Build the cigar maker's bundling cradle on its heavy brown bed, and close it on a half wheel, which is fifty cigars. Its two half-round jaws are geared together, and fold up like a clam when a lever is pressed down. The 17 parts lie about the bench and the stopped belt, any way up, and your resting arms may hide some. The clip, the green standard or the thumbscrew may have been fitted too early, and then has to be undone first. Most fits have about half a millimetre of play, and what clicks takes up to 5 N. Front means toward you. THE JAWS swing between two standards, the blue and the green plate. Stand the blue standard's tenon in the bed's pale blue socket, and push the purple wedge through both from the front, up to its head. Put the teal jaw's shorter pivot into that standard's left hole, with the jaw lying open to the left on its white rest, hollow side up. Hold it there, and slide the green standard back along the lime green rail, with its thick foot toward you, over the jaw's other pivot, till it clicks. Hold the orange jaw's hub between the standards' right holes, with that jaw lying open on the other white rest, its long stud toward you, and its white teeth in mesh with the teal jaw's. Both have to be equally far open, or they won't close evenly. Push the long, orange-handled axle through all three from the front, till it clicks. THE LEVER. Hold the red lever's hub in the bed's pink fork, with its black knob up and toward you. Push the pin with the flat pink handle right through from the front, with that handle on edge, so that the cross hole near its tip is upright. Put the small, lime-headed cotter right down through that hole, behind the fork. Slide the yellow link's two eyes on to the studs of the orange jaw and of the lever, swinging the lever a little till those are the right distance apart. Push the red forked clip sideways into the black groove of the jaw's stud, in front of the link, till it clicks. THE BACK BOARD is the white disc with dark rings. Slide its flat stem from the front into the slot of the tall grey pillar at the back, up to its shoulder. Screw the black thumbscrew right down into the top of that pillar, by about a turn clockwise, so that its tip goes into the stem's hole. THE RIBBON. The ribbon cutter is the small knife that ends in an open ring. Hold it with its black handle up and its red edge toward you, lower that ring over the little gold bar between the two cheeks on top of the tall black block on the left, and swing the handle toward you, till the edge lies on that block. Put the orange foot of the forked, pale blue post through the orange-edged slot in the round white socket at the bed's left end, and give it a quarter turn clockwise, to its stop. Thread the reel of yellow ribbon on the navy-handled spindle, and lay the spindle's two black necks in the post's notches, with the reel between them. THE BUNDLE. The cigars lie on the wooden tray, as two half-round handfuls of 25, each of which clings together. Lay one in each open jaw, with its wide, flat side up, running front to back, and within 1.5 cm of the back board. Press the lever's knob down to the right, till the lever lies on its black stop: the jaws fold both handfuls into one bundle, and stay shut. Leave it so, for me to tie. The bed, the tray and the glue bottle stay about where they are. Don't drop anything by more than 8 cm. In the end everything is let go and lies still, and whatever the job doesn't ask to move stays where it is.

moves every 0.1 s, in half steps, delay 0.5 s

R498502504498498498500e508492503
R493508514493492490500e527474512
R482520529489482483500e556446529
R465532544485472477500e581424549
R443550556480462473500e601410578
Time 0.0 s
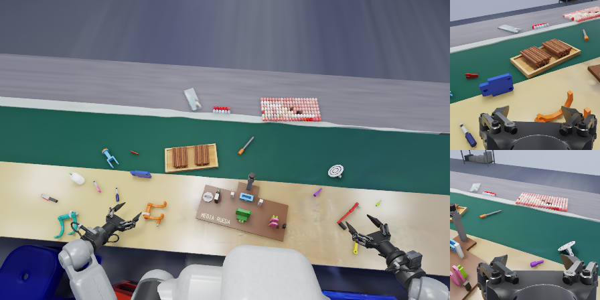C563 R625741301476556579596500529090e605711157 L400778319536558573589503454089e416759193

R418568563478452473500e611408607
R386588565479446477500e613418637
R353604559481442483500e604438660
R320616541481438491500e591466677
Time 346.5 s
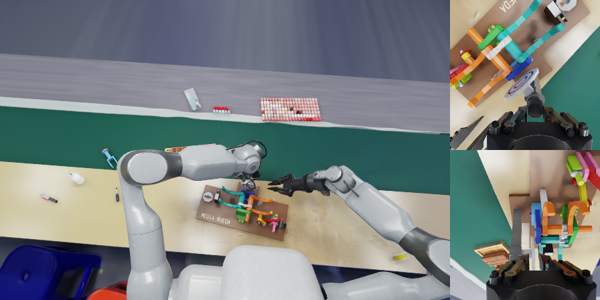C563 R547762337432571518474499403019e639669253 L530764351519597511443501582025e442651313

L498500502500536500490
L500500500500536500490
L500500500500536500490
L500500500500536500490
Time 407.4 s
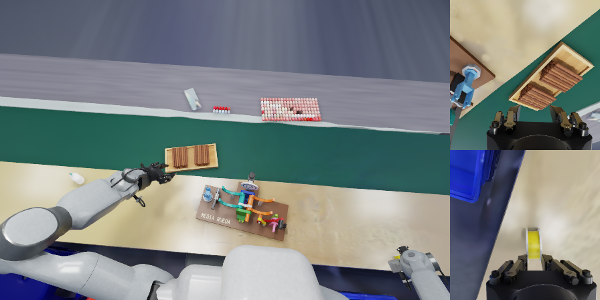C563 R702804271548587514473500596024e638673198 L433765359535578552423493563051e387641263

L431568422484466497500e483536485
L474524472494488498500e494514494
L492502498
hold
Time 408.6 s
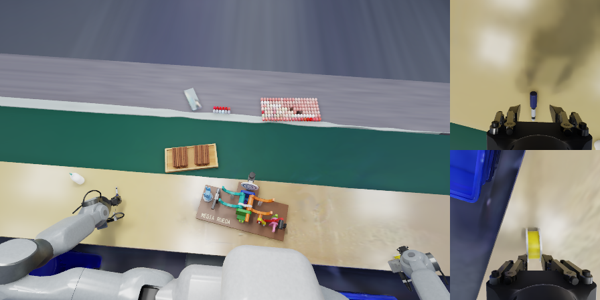C563 R702804271548587514473500596024e638673198 L366802333488589544405502470048e371663250

L498512506
L498510504
L498510504
L498510504
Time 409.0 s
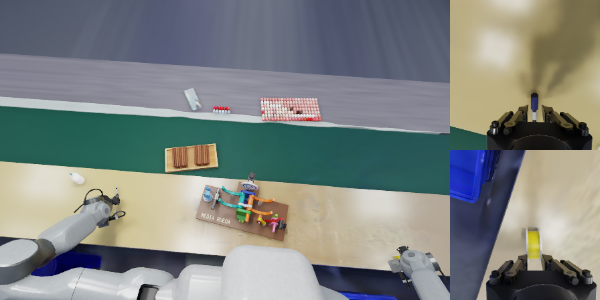C563 R702804271548587514473500596024e638673198 L366805335488590543405502470025e370667250

L498510504
L498508504
L498508504
L498510502
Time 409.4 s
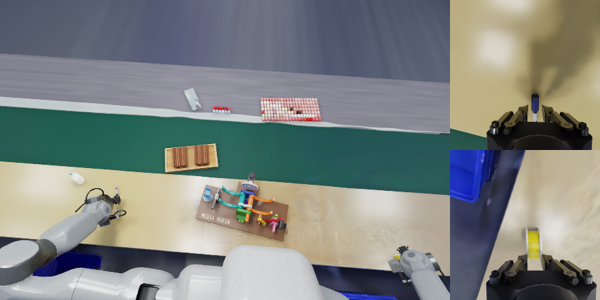C563 R702804271548587514473500596024e638673198 L366807336488590543405502470025e369671250

L498510502
L498510504
L496508504
L496508504
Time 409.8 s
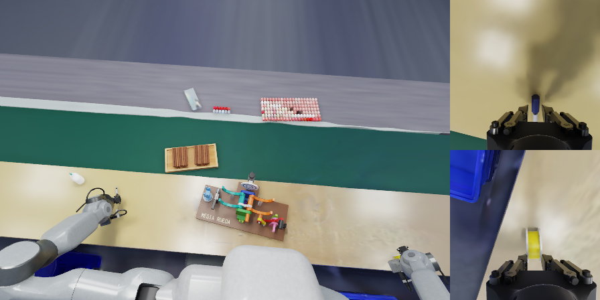C563 R702804271548587514473500596024e638673198 L366809337488590543405502470025e368674249

L498506502
hold
hold
hold
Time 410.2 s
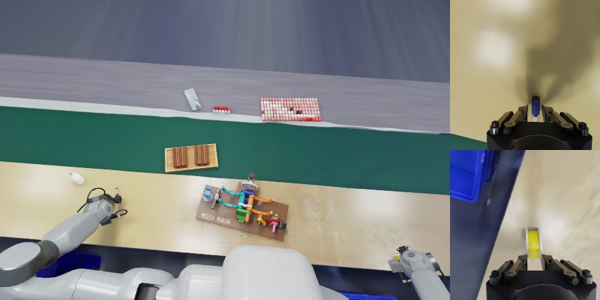C563 R702804271548587514473500596024e638673198 L366811338488590543405502470025e367676249

hold
L500500500498500500475
L500500500498500500475
L500500502500500500484
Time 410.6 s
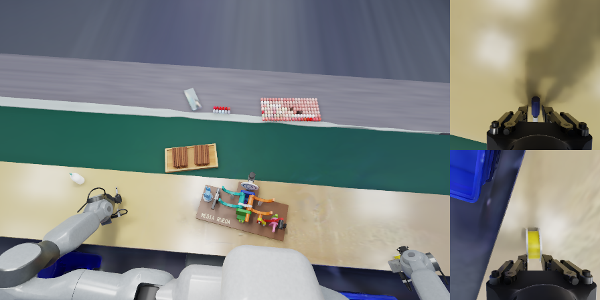C563 R702804271548587514473500596024e638673198 L366812338488590543405502470025e367678248

L500500498500500500487
L500500498500500500487
L500500498498500500487
hold
hold
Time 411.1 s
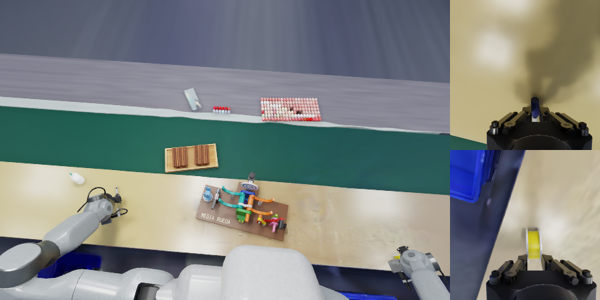C563 R702804271548587514473500596024e638673198 L366812338488590542405502470013e367678248

hold
hold
R470480530504490504490e493494484
R405426588511468511490e475484451
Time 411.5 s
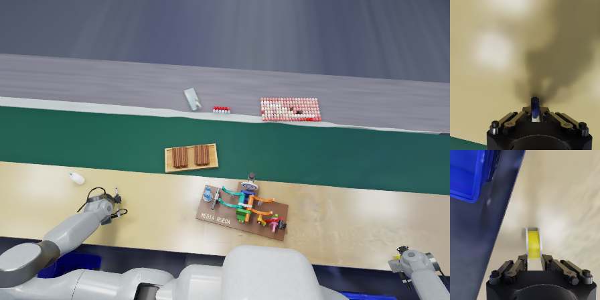C563 R702804271548587514473500596024e638673198 L365812338488590542405501470013e367678248

R360370627519452509490e459480424
R388370605518458501490e460484430
R453428545510482497490e478492463
R499474510
R508492502
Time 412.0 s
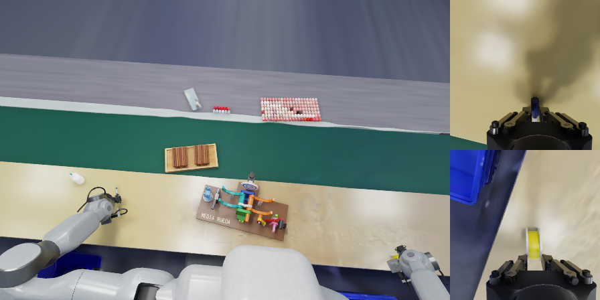C563 R695802274544588517467499594024e637673196 L365812338488590542405501470013e367678248

R504494504
R506494504
R504494502
R504496502
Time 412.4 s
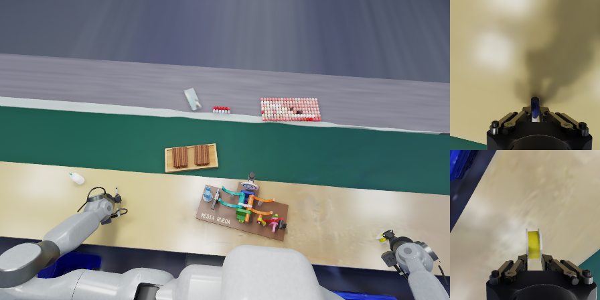C563 R677785289536587533447490584024e632670187 L365812338488590542405501470013e367678248

hold
hold
R472502532504490504490e506510506
R391502613515466511490e523540521
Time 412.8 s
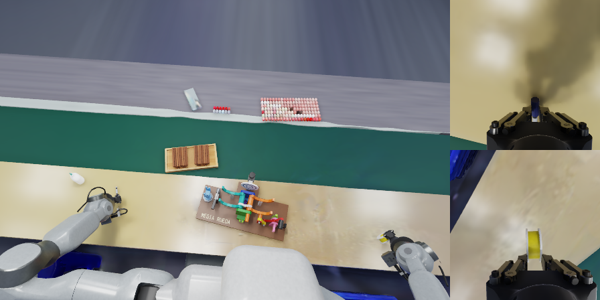C563 R677784289536587533447490584024e632670187 L365812338488590542405501470013e367678248

R276486708527436520490e543576549
R319486657521450517490e535558542
R262448673527436516490e538566564
R165396693537408514490e546580597
R223410647531428512490e535560582
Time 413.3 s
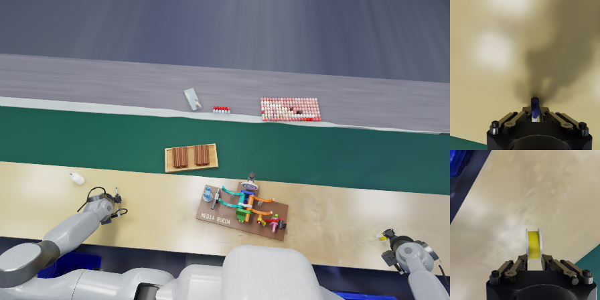C563 R674784294534587537443488581024e633672188 L365812338488590542405501470013e367678248

R217384598532424506490e528548596
R175354560538406500490e525542621
R244384534528428500490e518528595
R293402493524440495490e510512590
